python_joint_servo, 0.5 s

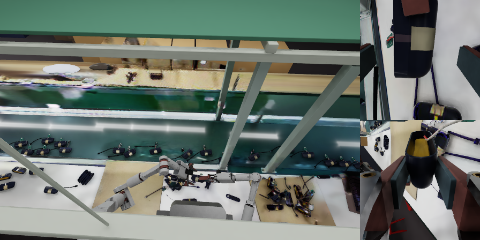R joints 110 -96 -76 -101 57 111 13, 387 -77 150, 11 88 -47, 9 -48 -87, 28. L joints -119 -87 150 -119 -38 92 26, 397 -27 141, 6 -57 -82, -96 20 -20, 78. Camera -102 39 1289, 65 4 -76, 6 -100 0
right.servo_j([1.914, -1.684, -1.324, -1.768, 0.989, 1.944, 0.235])
right.gripper.move(0.028)
left.servo_j([-2.077, -1.516, 2.615, -2.077, -0.655, 1.602, 0.457])
left.gripper.move(0.078)

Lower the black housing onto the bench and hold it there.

right.servo_j([1.817, -1.629, -1.343, -1.761, 1.109, 1.796, -0.077])
right.gripper.move(0.000)
left.servo_j([-2.009, -1.478, 2.510, -2.103, -0.740, 1.532, 0.516])
